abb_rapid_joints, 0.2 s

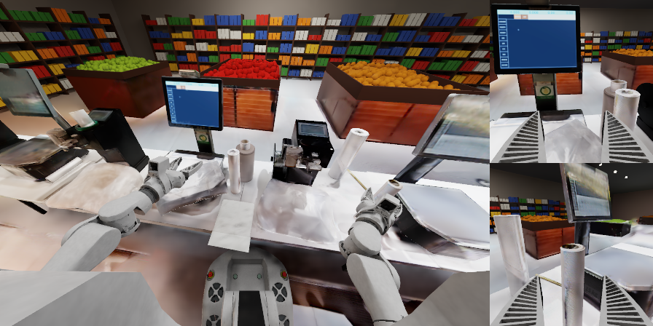R joints -105 3 11 -121 12 -5 -40, 263 -548 265, 61 -76 -21, -78 -63 0, 94. L joints 105 35 -11 -127 -35 16 -1, 416 270 329, 94 -23 -24, -24 -97 0, 95. Base. Camera -98 26 775, 75 -1 -66, 0 -100 1
T_ROB_R: MoveAbsJ [-105.3,3.1,11.4,-121.2,11.8,-4.9,-39.9], vmax, fine, tool0;
T_ROB_R: g_MoveTo 93.7;
T_ROB_L: MoveAbsJ [104.7,35.1,-11.3,-127.2,-34.7,15.8,-1.4], vmax, fine, tool0;
T_ROB_L: g_MoveTo 95.3;
Set_base [0.0,0.0,0.0];

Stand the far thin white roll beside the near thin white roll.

T_ROB_R: MoveAbsJ [-103.5,2.3,12.8,-119.5,12.9,-5.4,-39.0], vmax, fine, tool0;
T_ROB_R: g_MoveTo 95.5;
T_ROB_L: g_MoveTo 95.9;
